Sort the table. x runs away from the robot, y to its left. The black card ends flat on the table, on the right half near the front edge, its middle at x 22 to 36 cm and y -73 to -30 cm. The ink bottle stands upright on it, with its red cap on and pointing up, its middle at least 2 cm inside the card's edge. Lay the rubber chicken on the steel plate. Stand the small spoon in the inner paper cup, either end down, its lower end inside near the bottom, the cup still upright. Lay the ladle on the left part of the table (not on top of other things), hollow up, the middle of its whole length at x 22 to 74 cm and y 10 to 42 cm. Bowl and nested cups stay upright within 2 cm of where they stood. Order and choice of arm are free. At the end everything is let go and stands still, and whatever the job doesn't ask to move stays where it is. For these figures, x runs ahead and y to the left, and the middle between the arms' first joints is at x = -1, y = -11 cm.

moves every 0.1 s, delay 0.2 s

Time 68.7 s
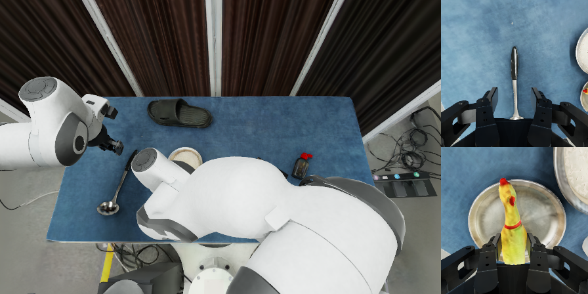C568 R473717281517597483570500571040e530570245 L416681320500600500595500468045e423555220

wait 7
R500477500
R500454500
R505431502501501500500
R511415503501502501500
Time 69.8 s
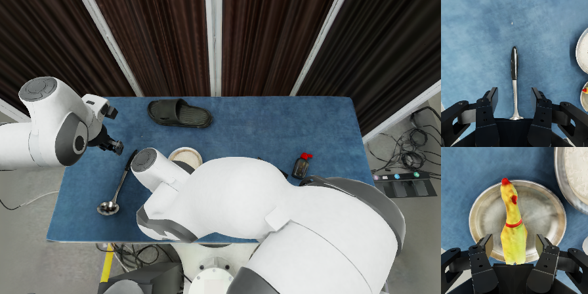C568 R473715281517597483570500571058e531569244 L416681320500600500595500468045e423555220

R518410504502502502500
R525411503503502503500
R540425504503503504500
R552438507503503504500
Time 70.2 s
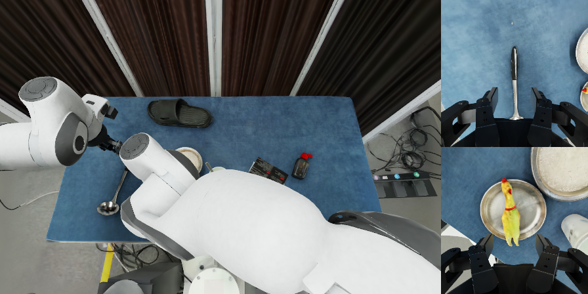C568 R474694284516597485571499570058e535561231 L416681320500600500595500468045e423555220

R557460508502503504500
R557477509501503504500
R553490508500502504500
R537496504499501504500
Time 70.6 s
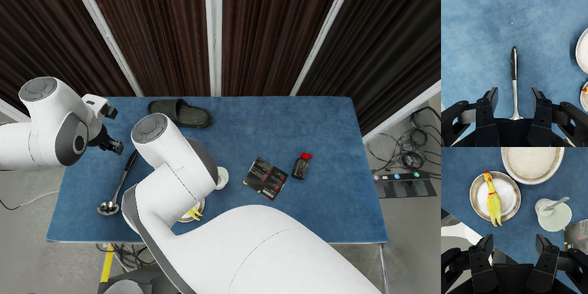C568 R487676289514598490573497568058e541555213 L416681320500600500595500468045e423555220

R533498505500501505500
R533498507501501505500
R538498510501501506500
R531497508501501505500
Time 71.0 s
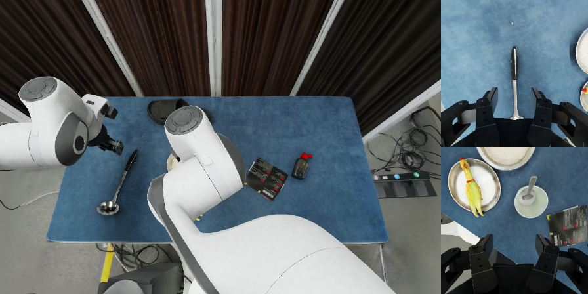C568 R501675291513599490575497566058e543554207 L416681320500600500595500468045e423555220

R533496509502501506500
R534496510502501506500
R539496511503501506500
R531496508502501505500
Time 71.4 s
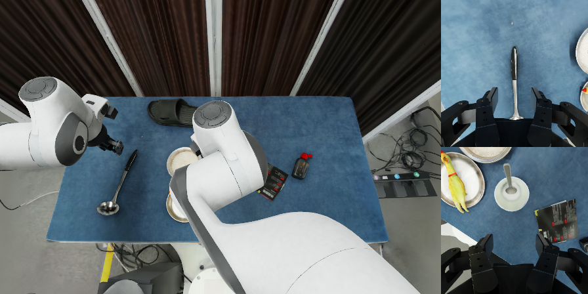C568 R512676295512599490576498565058e545554206 L416681320500600500595500468045e423555220

R533497509502501505500
R534498510502501505500
R539498512503501505500
R531498510503501504500
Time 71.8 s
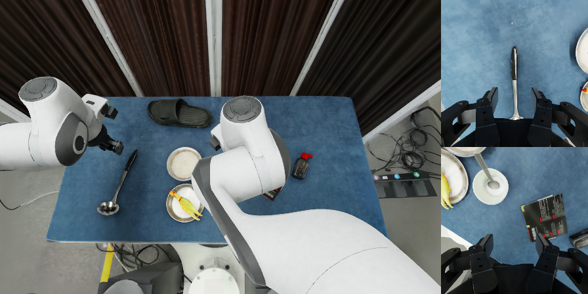C568 R523676299509599491577498564058e546554205 L416681320500600500595500468045e423555220

R531506510503501504500
R530514509503500504500
R533522511504500504500
R526520508502500504500
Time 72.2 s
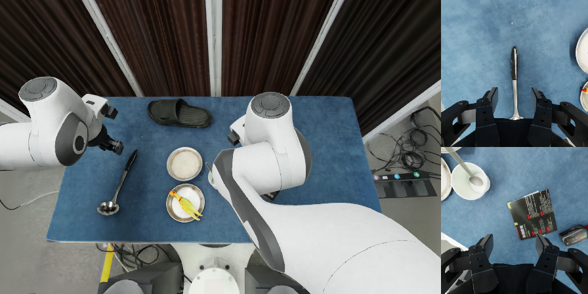C568 R533677302506600493579499562058e548553205 L416681320500600500595500468045e423555220

R521530508502500503500
R515538509501500503500
R513547510502500503500
R511540508
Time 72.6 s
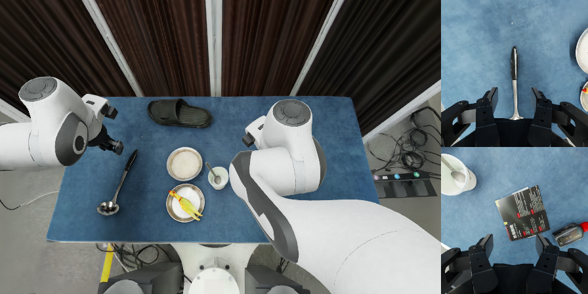C568 R541682303504600497580499560058e549554208 L416681320500600500595500468045e423555220

R511543507501500503500
R510542507
R510541508501500502500
R509539507501500502500
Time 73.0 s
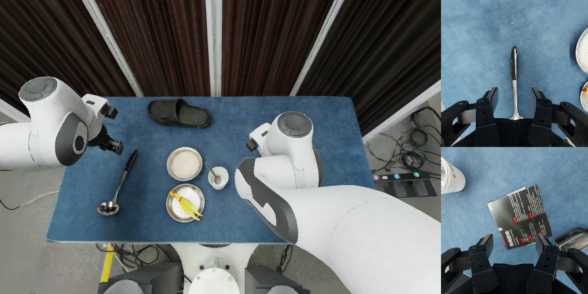C568 R543693305502600498581499559058e550555217 L416681320500600500595500468045e423555220

R507528506
R506524506
R505520505
R505518506
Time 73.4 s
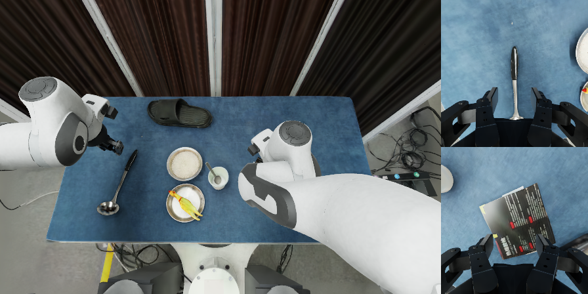C568 R545703305500600499581500559058e552557225 L416681320500600500595500468045e423555220

R505518506
R504517505
R504517505
R504516506
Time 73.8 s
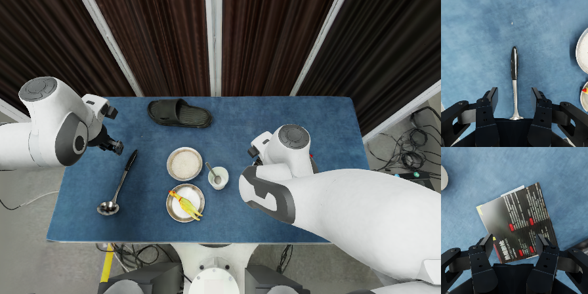C568 R545707305500600500580500559058e552558229 L416681320500600500595500468045e423555220

R504516506
R504513506
R503510507
R503508507
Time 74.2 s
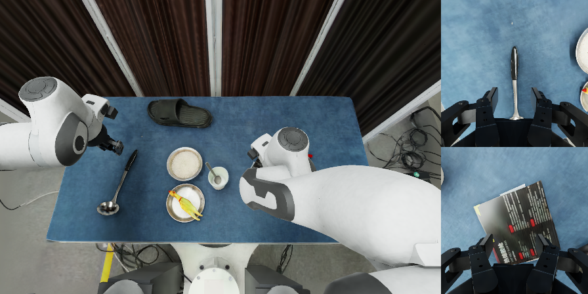C568 R545710305500600499580500560058e553559232 L416681320500600500595500468045e423555220

R503506507
R503505508
R503505508
R503505507
R501504505
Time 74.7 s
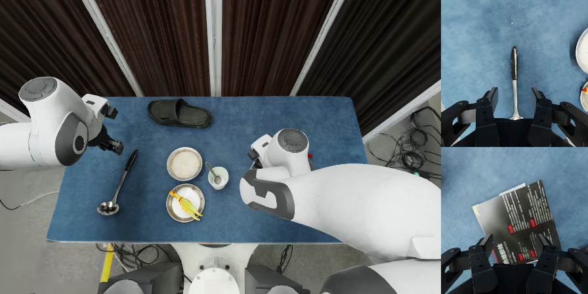C568 R546711305500600500580500560058e553560233 L416681320500600500595500468045e423555220

R500503503
R499501501
hold
R499498499
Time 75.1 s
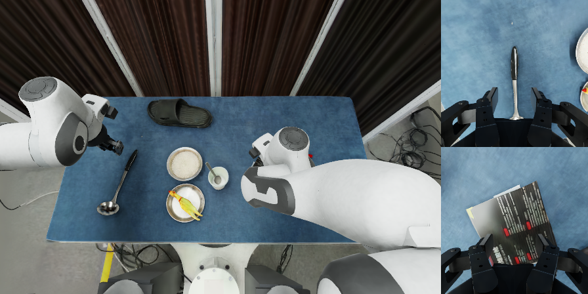C568 R547713307500600500581500559058e553561235 L416681320500600500595500468045e423555220

R499498499
R499498499
R500498499
R500498499
R501498499
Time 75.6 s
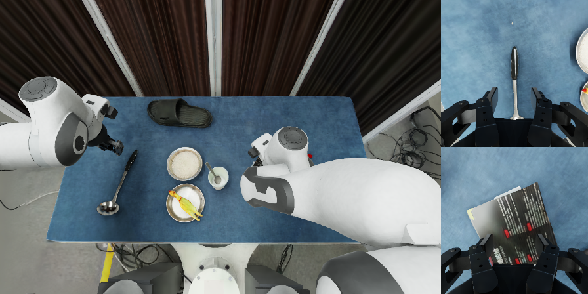C568 R546713307500600499581501559058e553561236 L416681320500600500595500468045e423555220

R501498499
R500498499
R500498499
R500498499
R500498499
R500498499
R500498499
R500498499
R500498498
R500499498
R500499498
R500500497
R500500497
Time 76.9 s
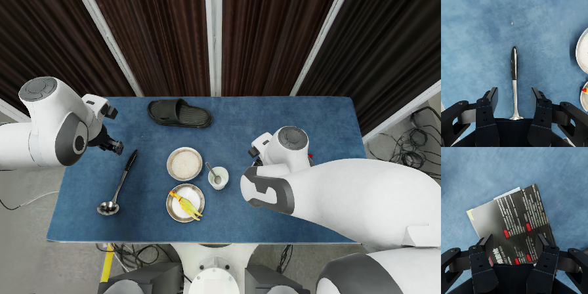C568 R546712307500600500581500559058e553561236 L416681320500600500595500468045e423555220

R500500498
hold
hold
hold
hold
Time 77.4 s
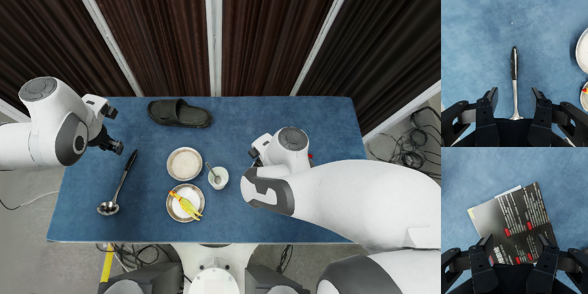C568 R546712306500600500581500559058e553561235 L416681320500600500595500468045e423555220

R500503501500500500474
R500506502500500500474
R500507502500500500475
R501510503500500500490
R501513504
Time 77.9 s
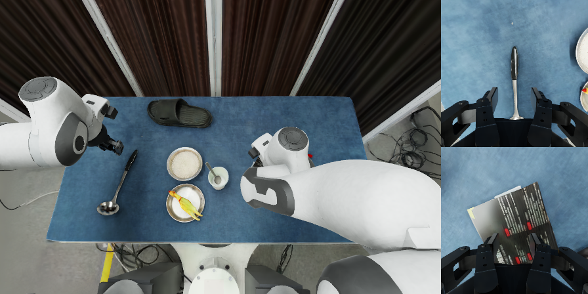C568 R546712306500600500581500559037e553561235 L416681320500600500595500468045e423555220

R501514505
R501517506
R501519506
R500519507
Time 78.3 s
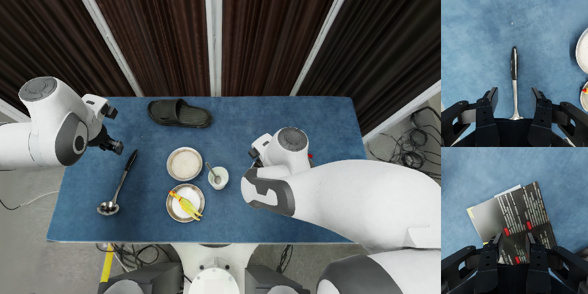C568 R546712306500600500581500559032e553561235 L416681320500600500595500468045e423555220

R500519507
R499518507
R499518508
R499518508
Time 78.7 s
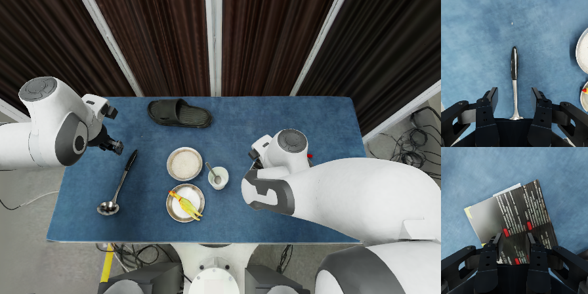C568 R547715306500600500581500559032e554562237 L416681320500600500595500468045e423555220

R500518508
R500518508
R500518509
R500518509
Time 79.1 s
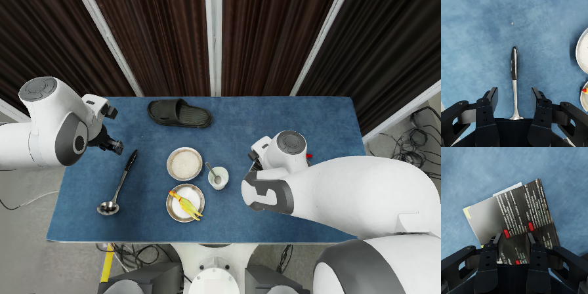C568 R547716306500600500580500559032e554563239 L416681320500600500595500468045e423555220

R500518509
R500519510
R499519510
R499519510
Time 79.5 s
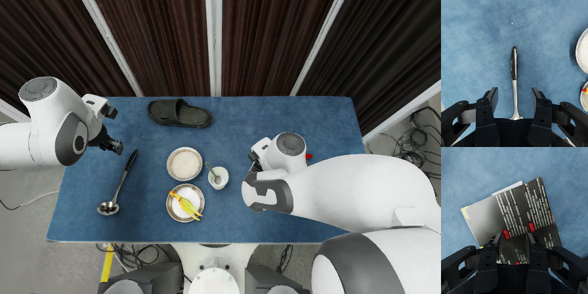C568 R547718305500600500580500559032e554563240 L416681320500600500595500468045e423555220

R499519510
R500519509
R500519509
R500519509
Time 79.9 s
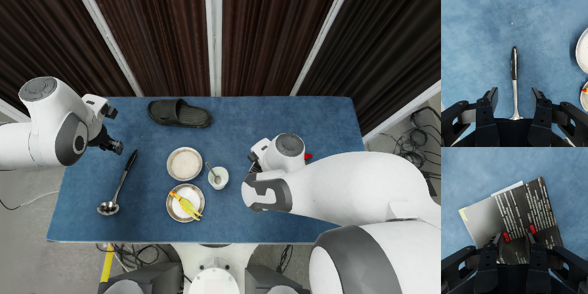C568 R546720306500600500580500559032e554564242 L416681320500600500595500468045e423555220

R500517509
R500517509
R500517509
R500517509
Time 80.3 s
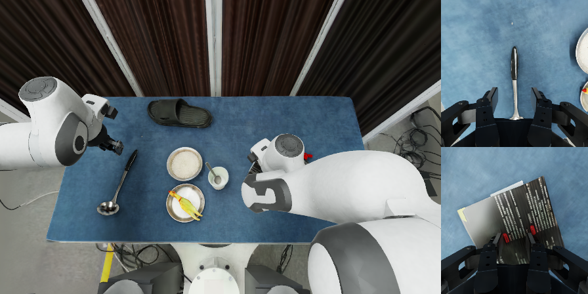C568 R546720306501600500580500559032e554565242 L416681320500600500595500468045e423555220

R500517509
R500517509
R500517509
R500517509
R500519503
R501522498499500502500
R501524488499502502500
R501525479499503502500
R501523471499506502500
R502521463498508501500
R505520454496509501500
R508520445494509501500
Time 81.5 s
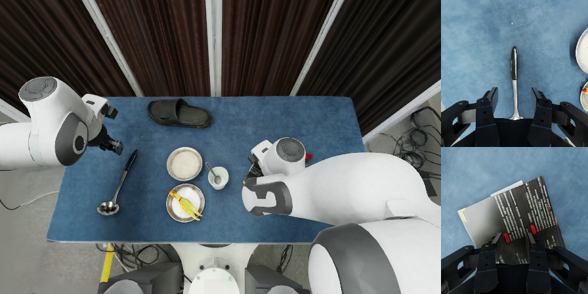C568 R546720305500600504582498557032e554564242 L416681320500600500595500468045e423555220

R511519439493509500500
R515519437493509500500
R513518446493507500500
R514518449493506500500
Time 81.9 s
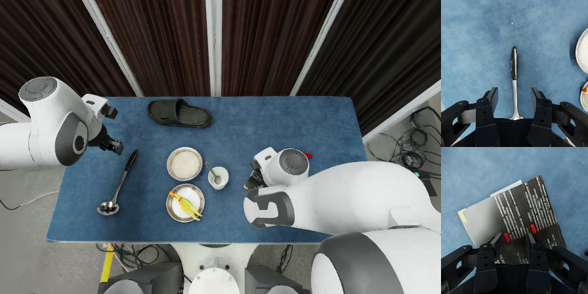C568 R547720299499600506586498551032e554563239 L416681320500600500595500468045e423555220

R514517453493505500500
R514516456493505500500
R512515462493504500500
R512513464493503501500
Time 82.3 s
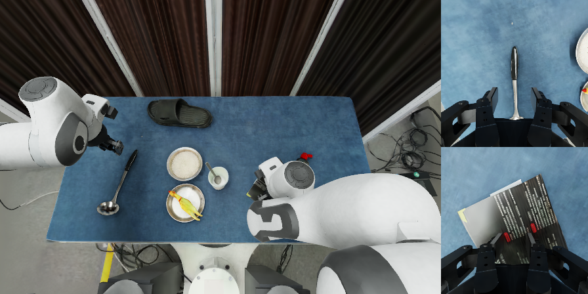C568 R550720291499600505588498547032e554561236 L416681320500600500595500468045e423555220

R512513466494503501500
R512514468494503501500
R511514469495502501500
R510513471495502501500
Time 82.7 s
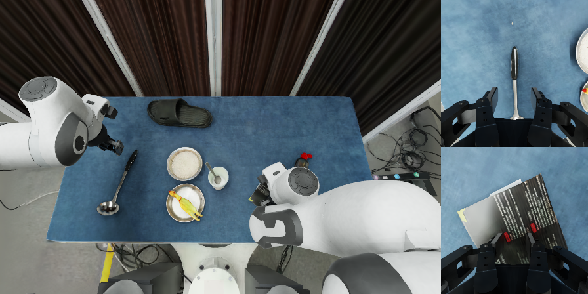C568 R552720286500600504590499545032e555560234 L416681320500600500595500468045e423555220

R510514471495502501500
R509514472494501500500
R508514474494501500500
R507514477494500500500
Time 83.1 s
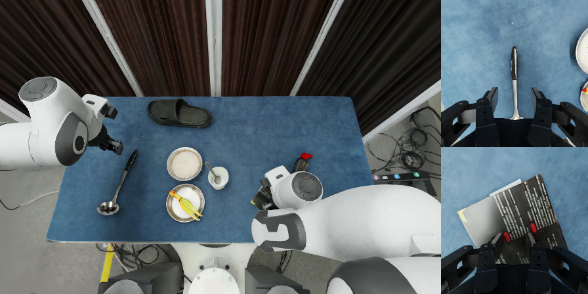C568 R553720284499600504590499543032e555560233 L416681320500600500595500468045e423555220

R506514478495500500500
R506514479495500500500
R500500500500500500500
hold
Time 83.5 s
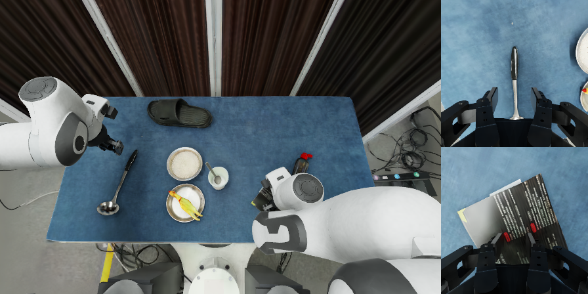C568 R554720283499600504591499542032e555560233 L416681320500600500595500468045e423555220

hold
hold
hold
hold
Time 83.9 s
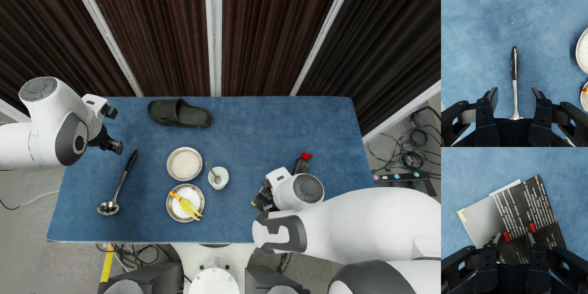C568 R554720283500600505591498542032e555560232 L416681320500600500595500468045e423555220

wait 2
R502480502499501500540
R504459505499501500540
R511453515496507500539
R521452526493512499527
R528461535491518499514
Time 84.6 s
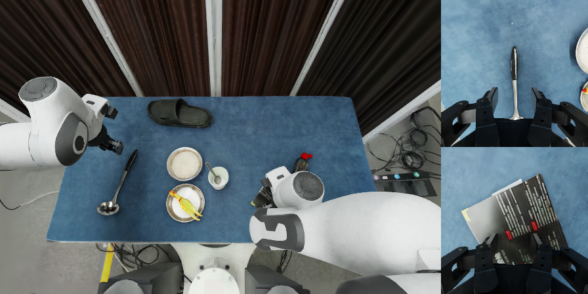C568 R553717282499600502591500540052e555558229 L416681320500600500595500468045e423555220

R530474541489521500500
R530486545488523500500
R530496546486523500500
R532504548485523500500
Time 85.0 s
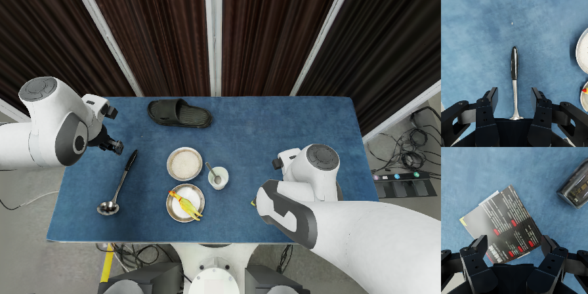C568 R559704290500600493597502525072e554555218 L416681320500600500595500468045e423555220

R534511550485523500500
R536514551485523500500
R538515551484523500500
R537513548485521500500
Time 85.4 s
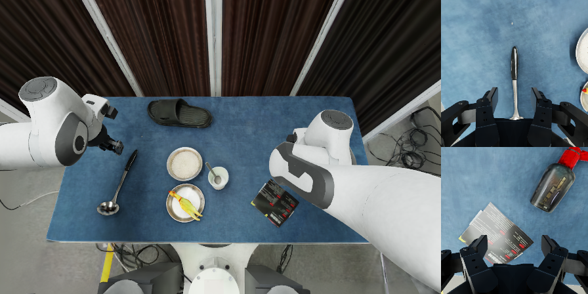C568 R566700301496598481600505501072e557558227 L416681320500600500595500468045e423555220

R534511544487519500500
R529509539489516500500
R521509528492511500500
R517507524493510500500
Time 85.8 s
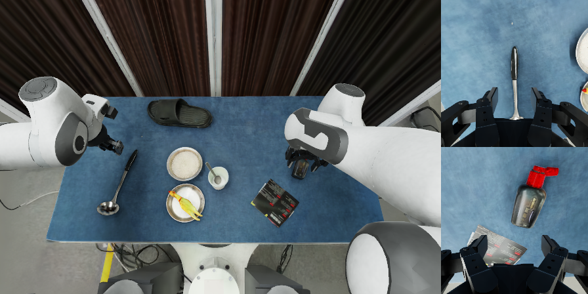C568 R574701312490595470598504480072e563564240 L416681320500600500595500468045e423555220

R515506520494509500500
R514505519495509500500
R515505518496508500500
R514506517496507501500
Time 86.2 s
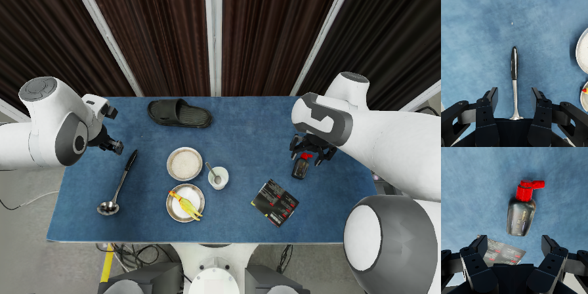C568 R578701317488593465596502472072e566569246 L416681320500600500595500468045e423555220

R513507516496507501500
R512507515496507501500
R512507516496507501500
R511507513497506501500
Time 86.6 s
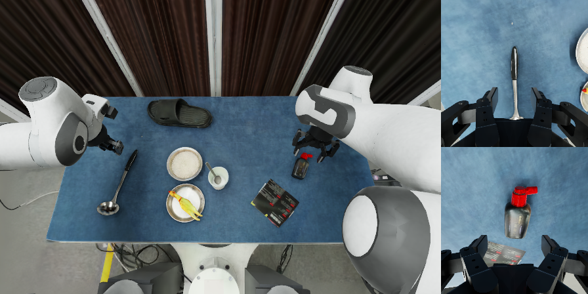C568 R580700320487592462594500467072e567571249 L416681320500600500595500468045e423555220

R509508511498505502500
R508508508499504502500
R507508506499503502500
R507507506499503501500
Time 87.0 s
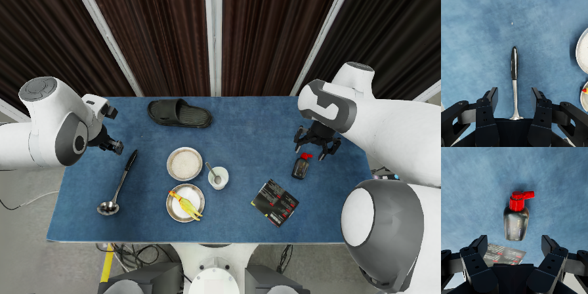C568 R581700322486591461593499464072e568573251 L416681320500600500595500468045e423555220

R506507506499503501500
R506506506
R504505504
R502503503
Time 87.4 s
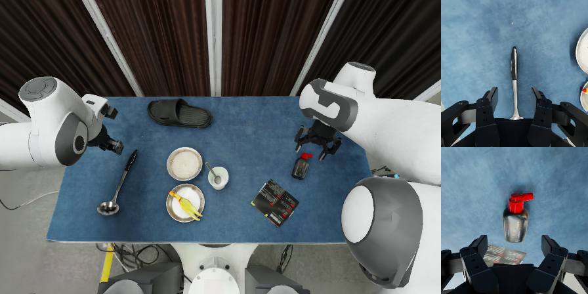C568 R582701322484591461593500462072e569573252 L416681320500600500595500468045e423555220

hold
hold
R499497499
R499498499
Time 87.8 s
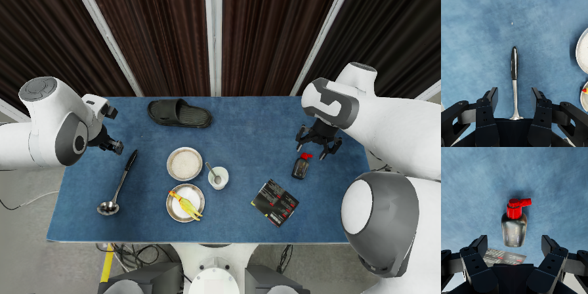C568 R583703324483590460592500461072e570575254 L416681320500600500595500468045e423555220

R498498498
R498498498
R498498498
R498498498
R498498498
R499498498
R499498498
R500498498
R500498498
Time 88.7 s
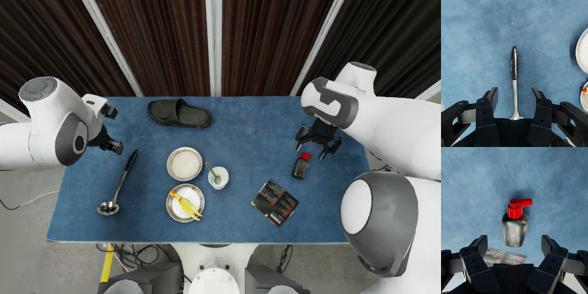C568 R583702324483590460592500461072e570575254 L416681320500600500595500468045e423555220

R500499497
R500500498
hold
hold
hold
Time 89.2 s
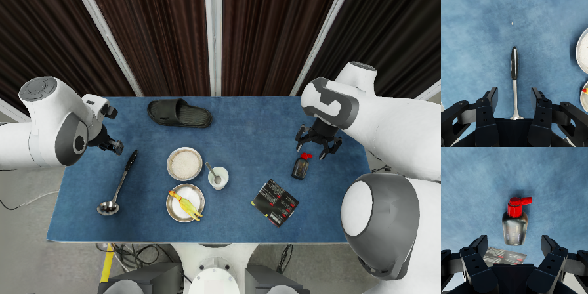C568 R583702323483590460592500461072e569575253 L416681320500600500595500468045e423555220

R499514495
R497525491
R496533489
R496535491
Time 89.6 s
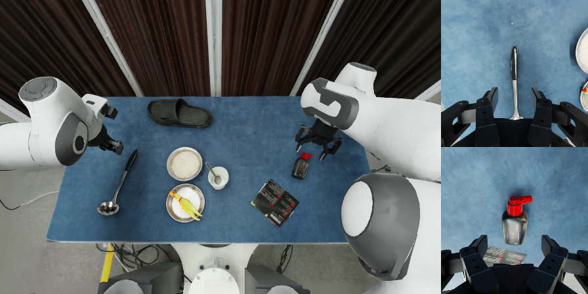C568 R583703322483590460592500461072e569575253 L416681320500600500595500468045e423555220

R497533494
R498530498
R499526501
R499523503
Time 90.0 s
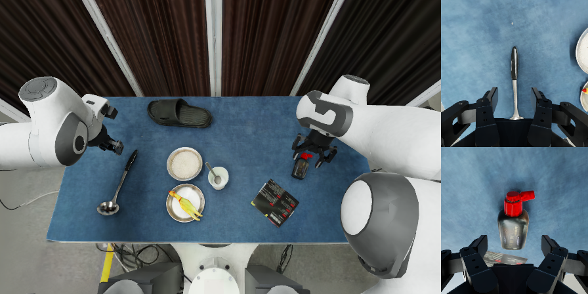C568 R581710318483590460592500461072e570575254 L416681320500600500595500468045e423555220

R500520504
R500519504
R499519504
R499520504
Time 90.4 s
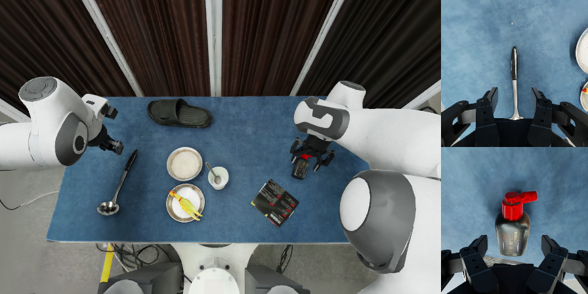C568 R581714316483590460592500461072e570576255 L416681320500600500595500468045e423555220

R500518504
R500515505
R500513506
R501511507
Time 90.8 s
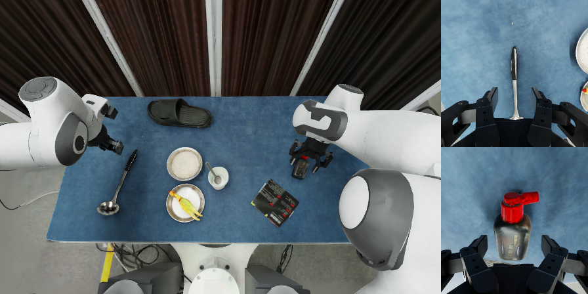C568 R580716315483590460592500461072e570577256 L416681320500600500595500468045e423555220

R501511507
R501510506
R501507505
R501504505
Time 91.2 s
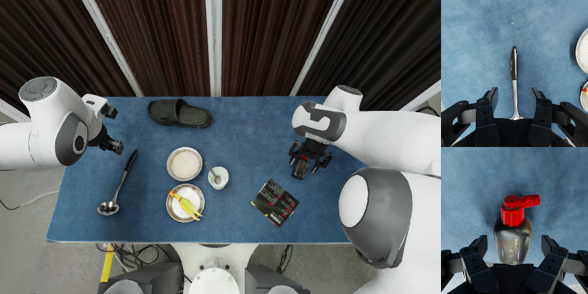C568 R580718316483590460592500461072e570578256 L416681320500600500595500468045e423555220

R501501505
R501499504
R501498502
R500498499
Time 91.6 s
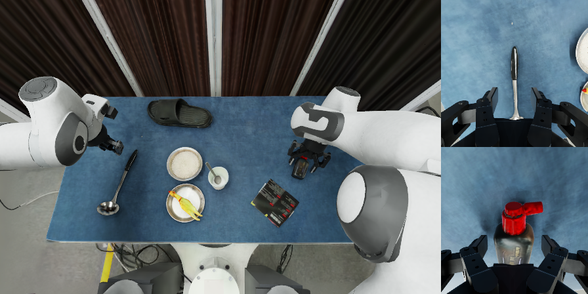C568 R580720317483590461592500461072e571579257 L416681320500600500595500468045e423555220

R500498498
R500499497
R500499497
R500499497
R500499497
R500499498
R500499498
hold
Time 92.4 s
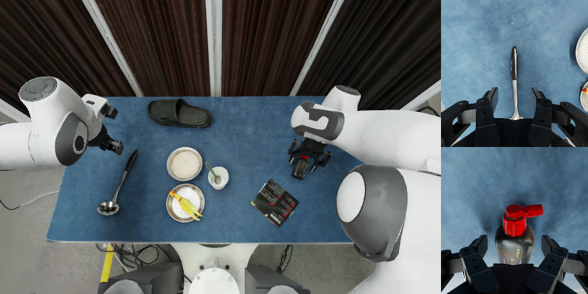C568 R580719317483591461592500461072e571579258 L416681320500600500595500468045e423555220

hold
hold
R501499499500499500460
R501499499500499500460
R501499500500499500460
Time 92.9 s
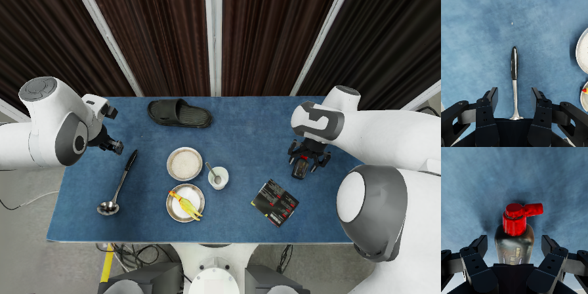C568 R580719317483590461592500461072e571579258 L416681320500600500595500468045e423555220

R501499500500499500460
R501499500500499500460
R500499500500499500460
R500499500500500500460
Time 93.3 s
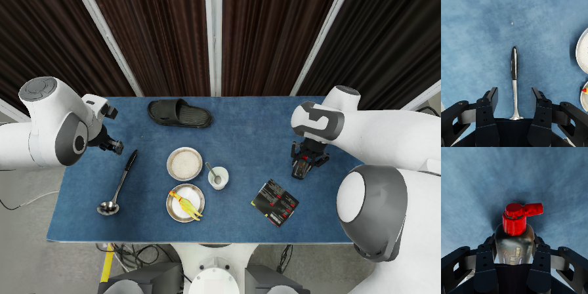C568 R580719317483590460592500461042e571579257 L416681320500600500595500468045e423555220

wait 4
R499480499502501499490
R498461498503502497490
R496456494508505491490
R493456489513509486490
R488467482517511482490
